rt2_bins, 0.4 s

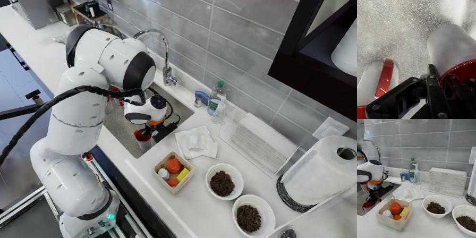R 381 198 99, -5 28 -96, -100 -2 4, 9. Camera 76 -370 1047, 41 45 -79, 74 -68 0

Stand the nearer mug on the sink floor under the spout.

0 128 128 131 128 127 128 254
